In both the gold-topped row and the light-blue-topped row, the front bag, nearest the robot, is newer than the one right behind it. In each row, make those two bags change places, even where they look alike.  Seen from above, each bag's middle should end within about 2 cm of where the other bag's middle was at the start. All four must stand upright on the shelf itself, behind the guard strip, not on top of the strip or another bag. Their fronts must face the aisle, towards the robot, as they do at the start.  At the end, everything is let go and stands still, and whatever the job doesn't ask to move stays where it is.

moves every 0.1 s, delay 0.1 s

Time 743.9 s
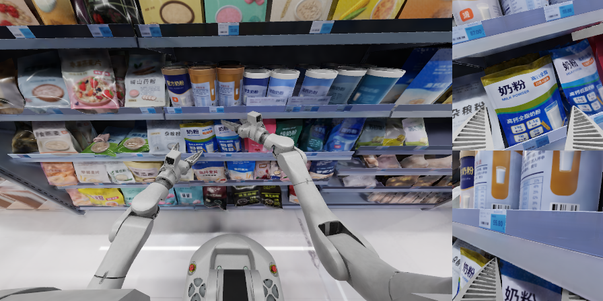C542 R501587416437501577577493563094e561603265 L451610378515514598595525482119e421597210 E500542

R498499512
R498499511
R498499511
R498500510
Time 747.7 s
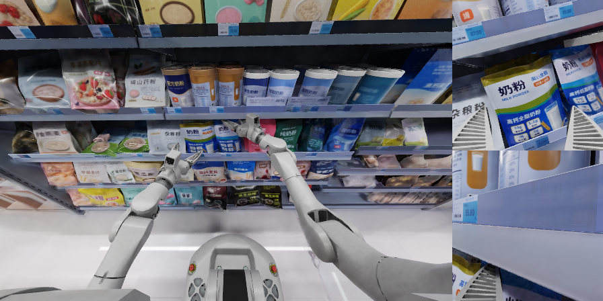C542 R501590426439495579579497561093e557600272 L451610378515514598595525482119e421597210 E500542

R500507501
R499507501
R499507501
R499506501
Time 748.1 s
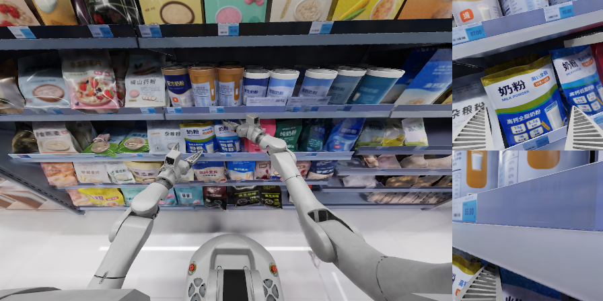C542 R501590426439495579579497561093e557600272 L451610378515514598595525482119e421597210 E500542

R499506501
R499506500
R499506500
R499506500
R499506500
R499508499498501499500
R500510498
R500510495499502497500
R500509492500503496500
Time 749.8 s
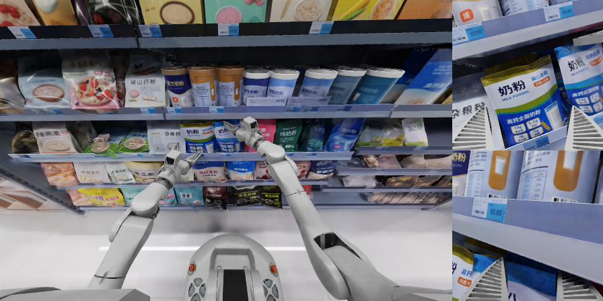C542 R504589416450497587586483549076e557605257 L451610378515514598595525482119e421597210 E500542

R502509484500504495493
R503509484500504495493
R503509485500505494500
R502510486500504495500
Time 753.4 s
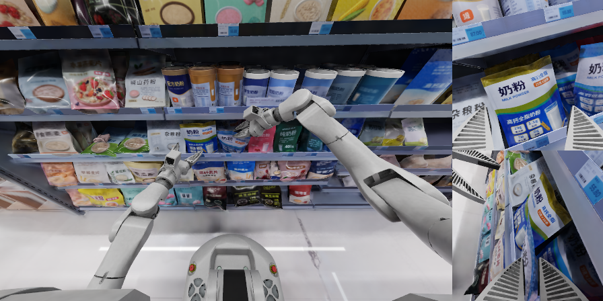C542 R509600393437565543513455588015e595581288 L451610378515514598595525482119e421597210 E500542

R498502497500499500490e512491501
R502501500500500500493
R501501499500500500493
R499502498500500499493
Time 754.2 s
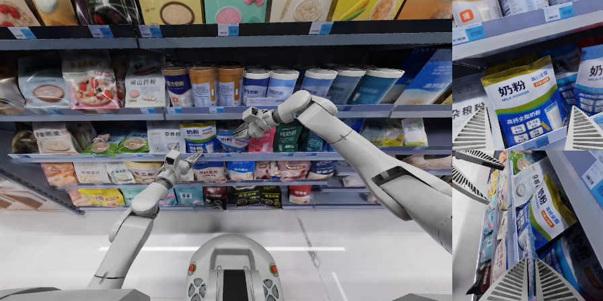C542 R508601391437565542512455588008e599579288 L451610378515514598595525482119e421597210 E500542

R501502500
hold
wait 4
R500490495
R500479490
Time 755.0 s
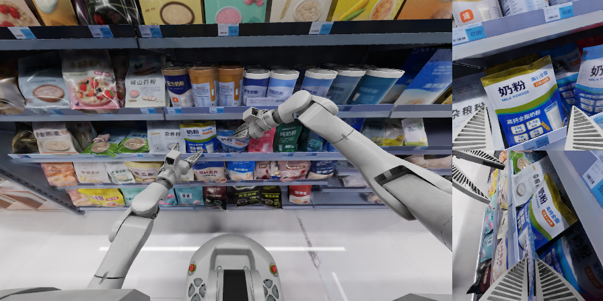C542 R508601390437566542512455588008e600578288 L451610378515514598595525482119e421597210 E500542

R499466486
R499460485499499501493
R499464484495499501493
R500469484491500501493e507468521
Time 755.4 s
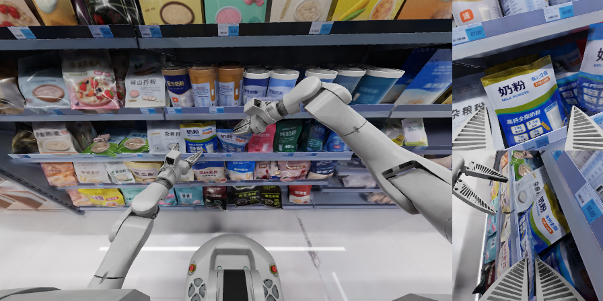C542 R508590384437567540512458590008e602573291 L451610378515514598595525482119e421597210 E500542

R500472486487501500493e506461525
R504473490485501500493
R503478499492501500493
R500488502
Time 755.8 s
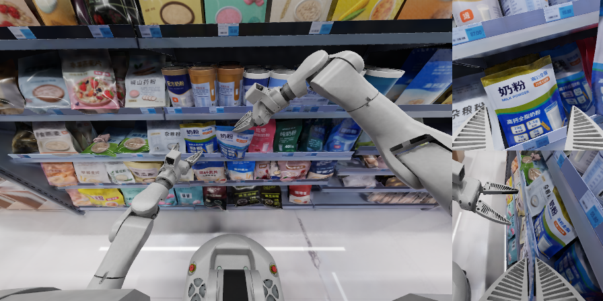C542 R508582377437573526512476596008e603562299 L451610378515514598595525482119e421597210 E500542

R499496501
R499498501
R499498501
R499498501
R500498501
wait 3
R512508502499501501493e507504493
R544530502494505502493e524510475
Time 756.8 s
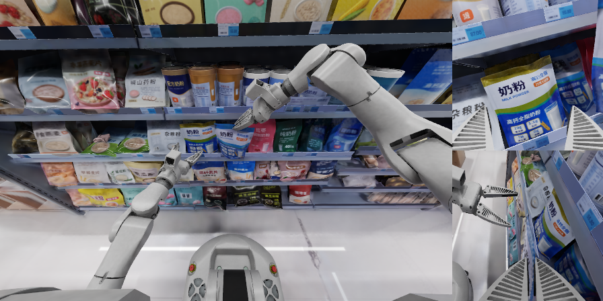C542 R509580377437573526512477596008e604560298 L451610378515514598595525482119e421597210 E500542

R583557498488511503493e542513453
R611570491485515502493e552508437
R618567482487515500493e550497433
R603551478490512498493e540488442
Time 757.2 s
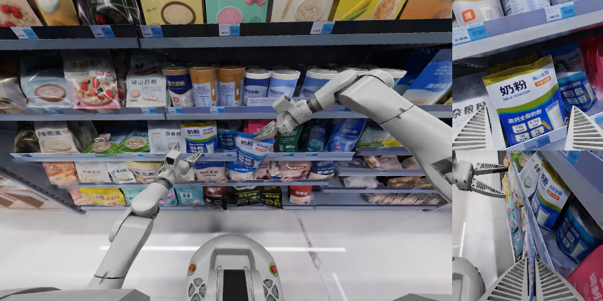C542 R540597376437573525527490596008e617563283 L451610378515514598595525482119e421597210 E500542

R568533481494507498493e525487462
R530515490497503499493e511493483
R508506496
R500502498
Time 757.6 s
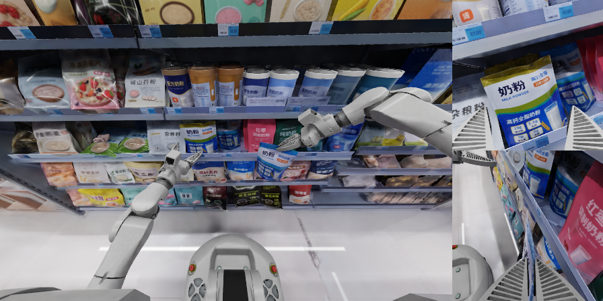C542 R563607371441576525535496594008e626559269 L451610378515514598595525482119e421597210 E500542

R499502499
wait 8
L501503504500499499500e502502504
L503511512500496496500e507507512
L509522523500493492500e515514523
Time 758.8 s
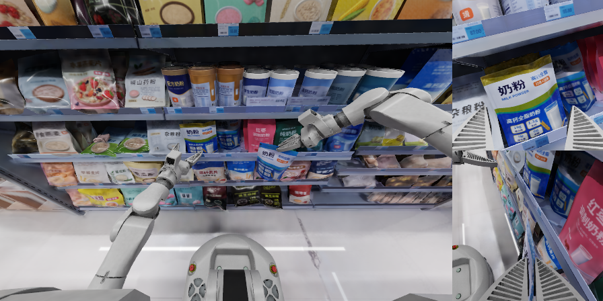C542 R563608371440576525535496594008e626559269 L451612379514514598595524483119e422598212 E500542

L518530531500490489500e523518534
L530534537499489488500e529520544
L543535539499490488500e533518551
L556531537499490489500e536514556
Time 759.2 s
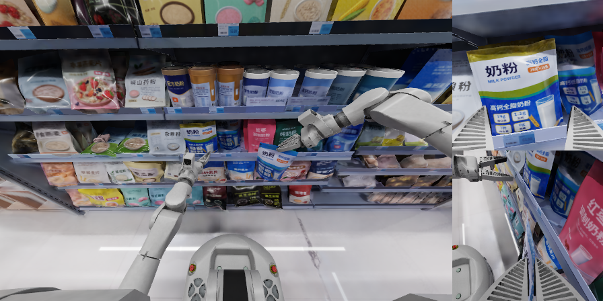C542 R563608371440576525535496594008e626559269 L461626390503516599599510495119e431604225 E500542

L566524533498491491500e538509558
L569515527499493494500e537503556
L564506521500495497500e533498551
L555500515500497499500e528495543
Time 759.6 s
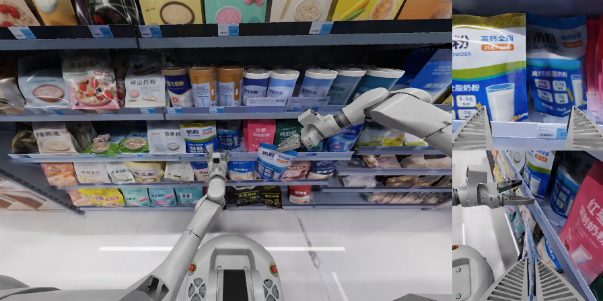C542 R563608371440576525535496594008e626559269 L488637400494519598600500506119e445607245 E500542

L541496510501498500500e522494533
L524495507e514495521
L509496504e506497511
L502497502
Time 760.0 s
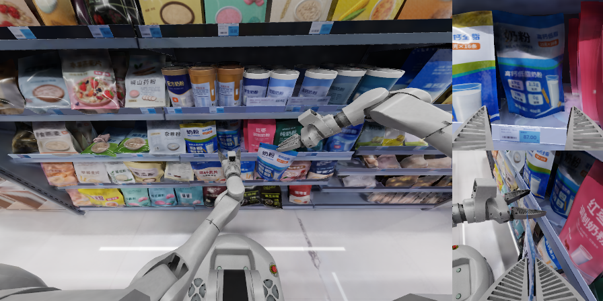C542 R563608371440576525535496594008e626559269 L502637403491518598600500509119e453605256 E500542

hold
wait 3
L500501507
L499503512
L499503515500499501500
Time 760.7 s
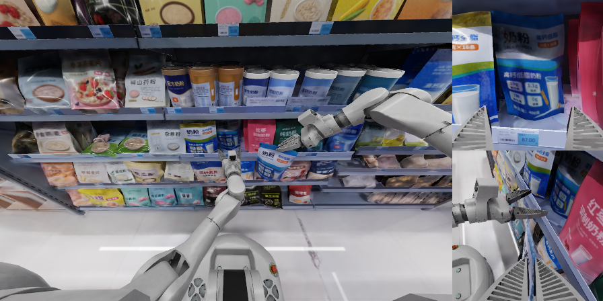C542 R563608371440576525535496594008e626559269 L502637405491518598600500509119e454605258 E500542

L498502516
L498501517
L498501514
L499502514
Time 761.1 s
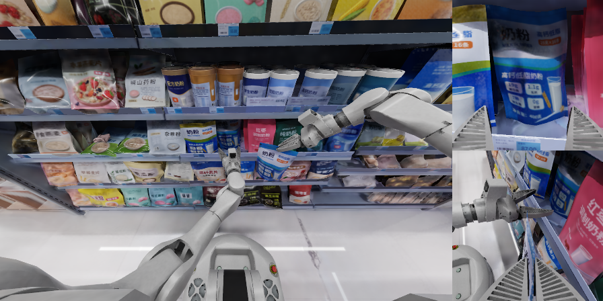C542 R563608371440576525535496594008e626559269 L502638410490518598600501510119e455603264 E500542

L499502515
L499502516
L499502516e499492519
L499502516e499491520
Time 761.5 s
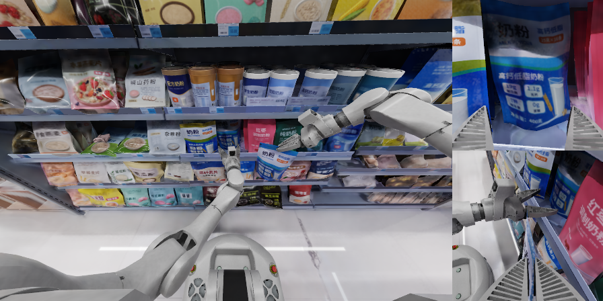C542 R563608371440576525535496594008e626559269 L502639416490518598600500510119e456601269 E500542

L498500513
L497500513
L497502513
L496502515
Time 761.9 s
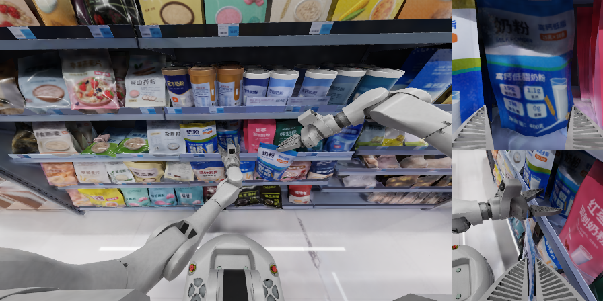C542 R563608371440576525535496594008e626559269 L501640421490518598600501510119e456598275 E500542

L497501512
L493500508
L489500505
L486500502
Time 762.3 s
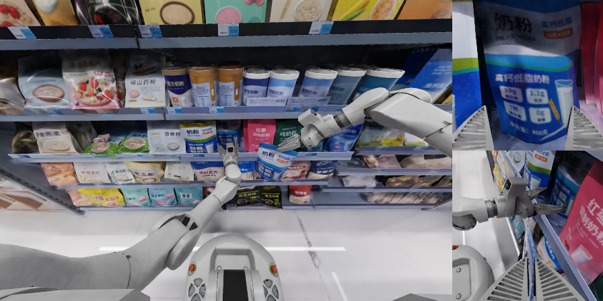C542 R563608371440576525535497594008e626559269 L499640424490518598600500510119e456597278 E500542

L486501500
L490504499e490501499
L495505499e494500502
L501499496
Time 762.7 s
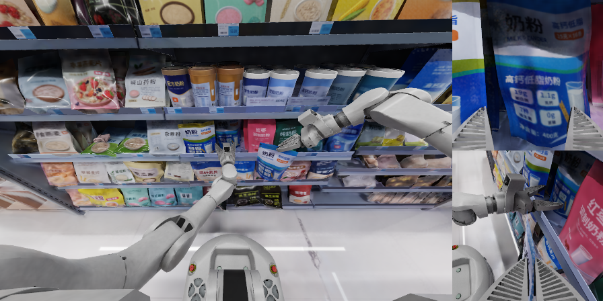C542 R563608371440576525535497594008e626559269 L495640425491518598600500510119e453597277 E500542

L506495493
L510495490
L508498492
L506491481
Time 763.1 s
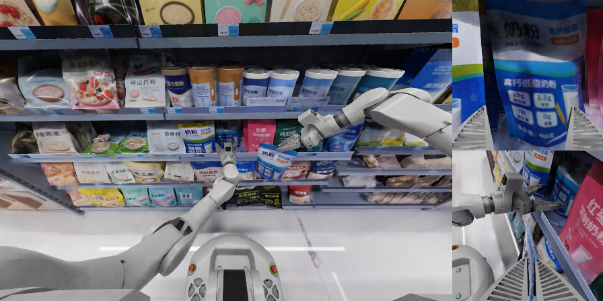C542 R563608371440576525535497594008e626559269 L497638423490518598599500510119e452599275 E500542

L506484468
L507480461501502501500
L507480460502502502500
L511478464506505503488
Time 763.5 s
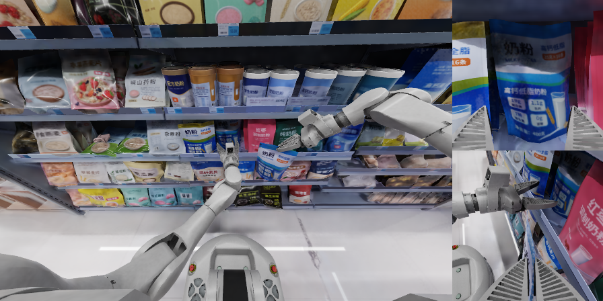C542 R563608371440576525535497594008e626559269 L500629411491516598600500509119e449603266 E500542

L517477469510507504488
L519474473512508504483
L521472474513509504489
L512483484508506503495
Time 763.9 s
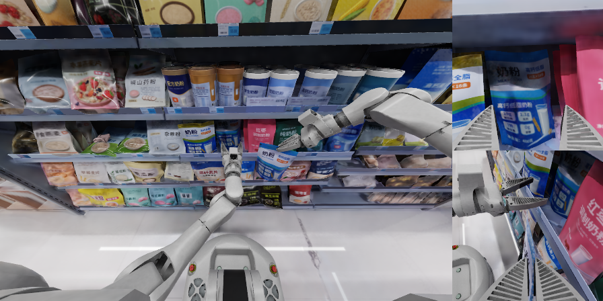C542 R563608371440576525535497594008e626559269 L507619400501501600600504499097e444605258 E500542

L503496494503502501500
hold
hold
hold
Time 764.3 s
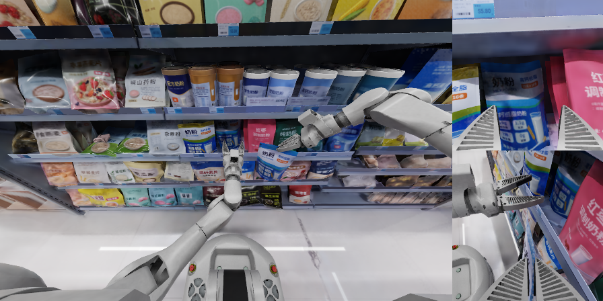C542 R563608371440576525535497594008e626559269 L509616397504497600600505496093e442605256 E500542

hold
hold
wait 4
L496489513
L492478526501500501500
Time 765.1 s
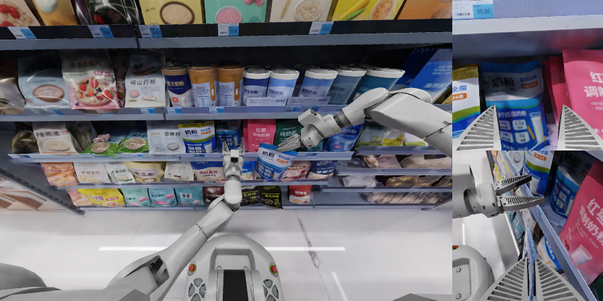C542 R563608371440576525535497594008e626559269 L509616397504496600600506496093e442605257 E500542

L488469534
L489468535502499500500
L489468535
L489469535501500501500
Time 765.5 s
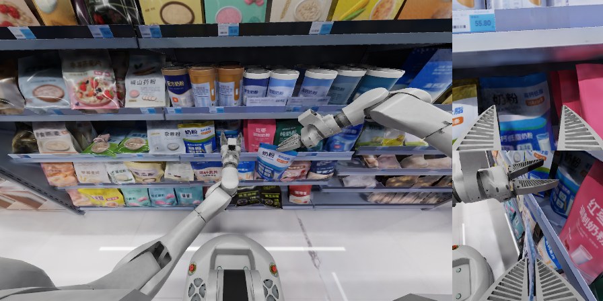C542 R563608371440576525535497594008e626559269 L505605409504494600600507496093e441603264 E500542

L489469535501500501500
L489468535502499501500
L489472534
L489476533
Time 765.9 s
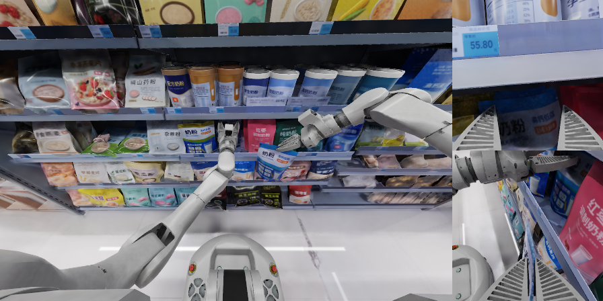C542 R563608371440576525535497594008e626559269 L502594422504493600600508497093e441599273 E500542

L491485526
L493493519
L494498516501500500500
L494496514
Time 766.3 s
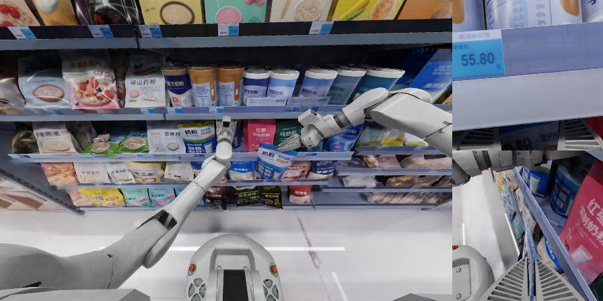C542 R563608371440576525535497594008e626559269 L499590431504492600600509497093e441596279 E500542

L494496512
L495496511
L496497511
L496497511
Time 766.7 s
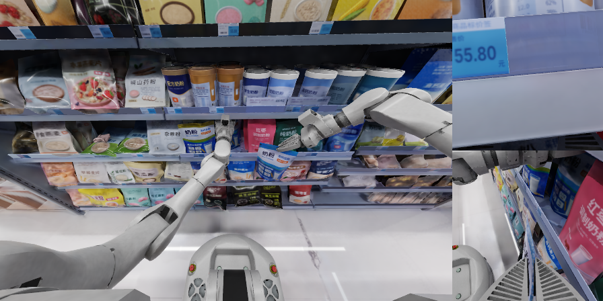C542 R563608371440576525535497594008e626559269 L498589435504492600600509497093e441594282 E500542

L496497509
L495498508
L496499508499500499500
L496499507
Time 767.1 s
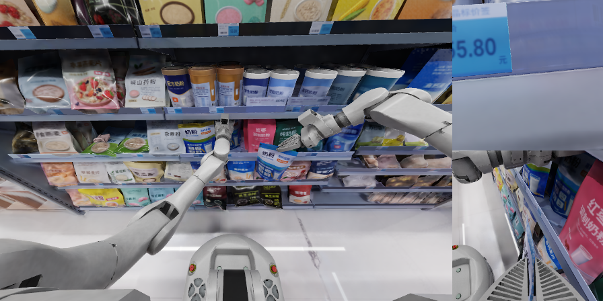C542 R563608371440576525535497594008e626559269 L497589438504492600600509497093e442593284 E500542

L496500507
L496502506
L497501504
L498500503499500498500
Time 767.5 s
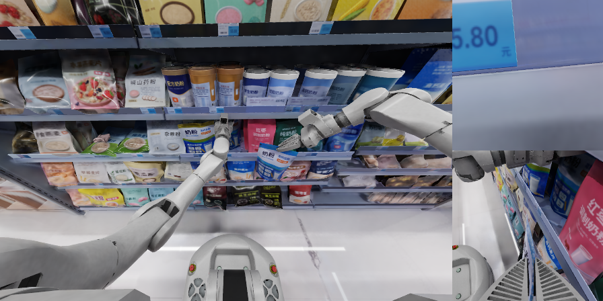C542 R563608371440576525535497594008e626559269 L496590439504492600600509496093e442592285 E500542

L498501503
L498501502
L498502502499499499500
L497502502
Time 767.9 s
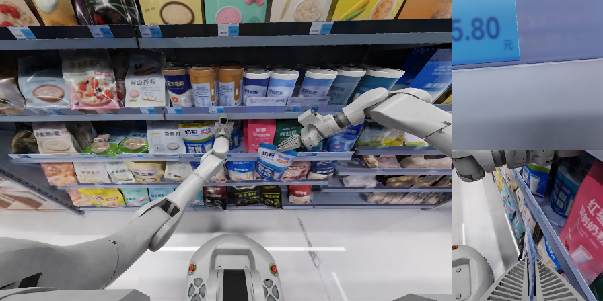C542 R563608371440576525535497594008e626559269 L496591440504493600600508496093e442592285 E500542

L497501502
L497502502498500500500
L497503502
L497503502
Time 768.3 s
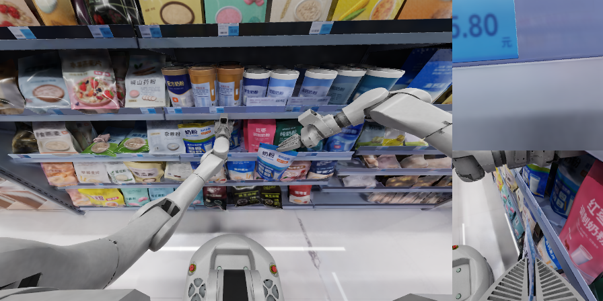C542 R563608371440576525535497594008e626559269 L496591440504494600600508496094e442592285 E500542

L497504502498499499500
L497505502
L498505502
L497506501
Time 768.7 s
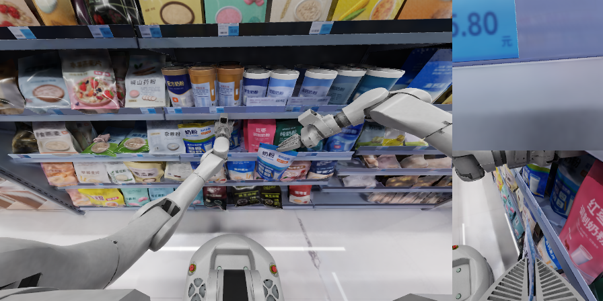C542 R563608371440576525535497594008e626559269 L496591440504495600600507496094e442592285 E500542

L497506501
L497505501
L497505501
L498505501
L498505501
L497505501
L497505501
L498505501
L498505501
L498507500
L498508500498499499500
L499508497497498500500
L500507494497496501500
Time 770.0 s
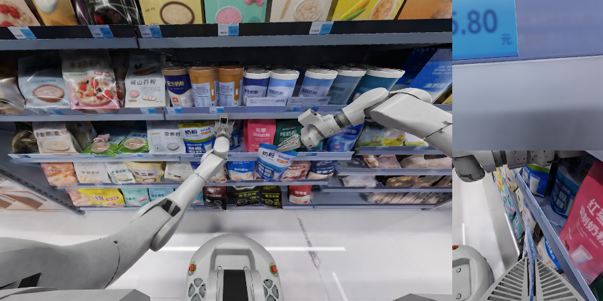C542 R563608371440576525535497594008e626559269 L496591440503495600600507497094e443592285 E500542

L502506489497495502500
L504506486498495502500
L504506485498494502500
L504506486497494501500
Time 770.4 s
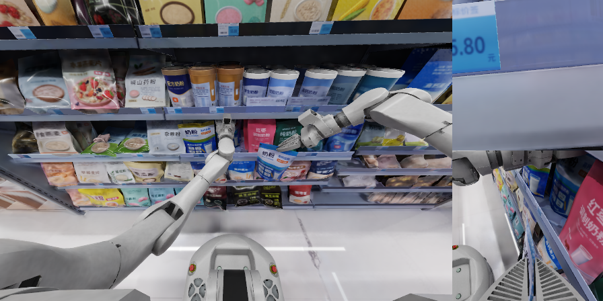C542 R563608371440576525535497594008e626559269 L497591436496496600600509504094e446594284 E500542

L503506486497495501500
L502507485497495502500
L501507485497495502500
L501507485497496501500
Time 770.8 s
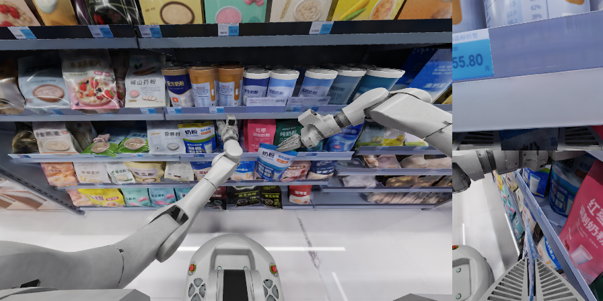C542 R563608371440576525535497594008e626559269 L497590430488497599599511512094e450595282 E500542

L500508485497495501500
L499508485497495502500
L500508485497495502500
L499508485497495502500e516506487
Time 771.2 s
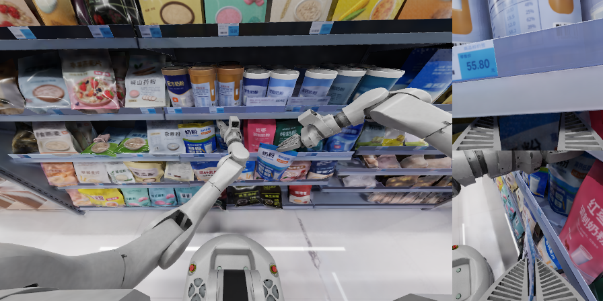C542 R563608371440576525535497594008e626559269 L497591424482498598597513518094e453597279 E500542

L500509485497496502500e517507485
L500510485496496502500
L499510485496496502500
L499510485496496503500
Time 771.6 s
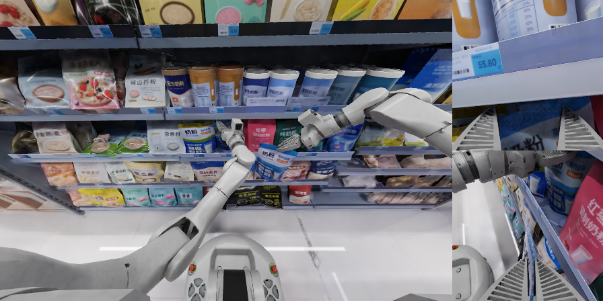C542 R563608371440576525535497594008e626559269 L497592419476500597596517524094e458598274 E500542

L499510485495496503500
L499510486495497503500e512504487
L500510486496498504500e511505485
L499510487496498503500
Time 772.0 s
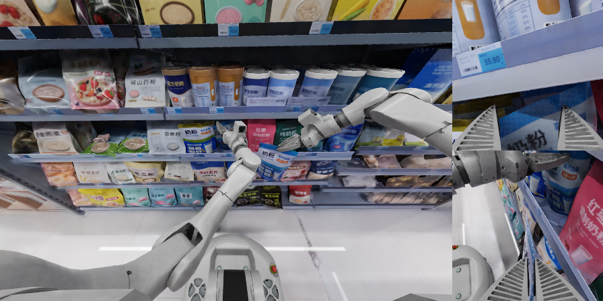C542 R563608371440576525535497594008e626559269 L497594413471502596593523527094e461600271 E500542

L500510487499502503500
L501510486501506504500
L498510490502506504500
L499509490504509505500
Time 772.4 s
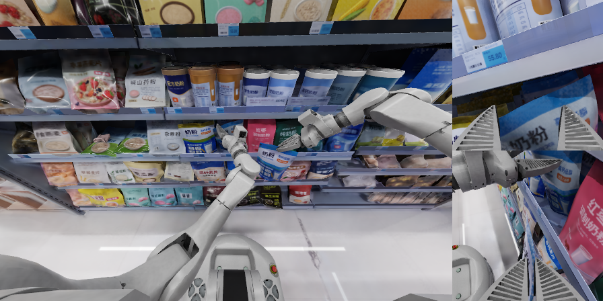C542 R563608371440576525535497594008e626559269 L498596408475500597593527524094e458602265 E500542

L502509489506514506500e462509477
L501510491506516507500e456506478
L500510493504516507500
L500507499502516508500
